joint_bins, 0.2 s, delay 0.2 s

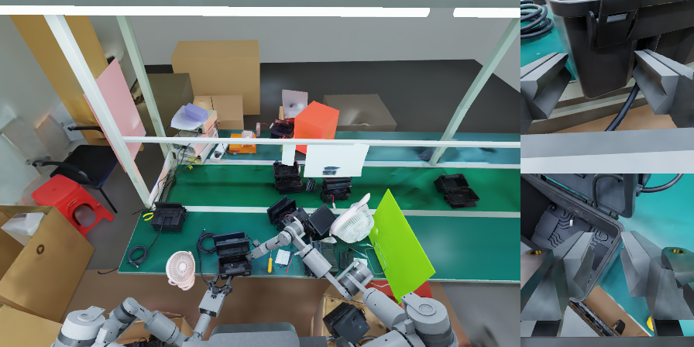R joints 143 -92 -111 -57 34 75 3, 517 20 112, 24 42 -87, 62 -76 -20, 23. L joints 57 79 26 -71 41 84 -137, 440 162 32, 91 -27 -32, -28 -96 0, 54. Camera -114 -7 1389, 69 -2 -73, -4 -100 0

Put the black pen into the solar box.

129 127 139 135 120 135 89 85 128 128 128 128 128 128 128 158
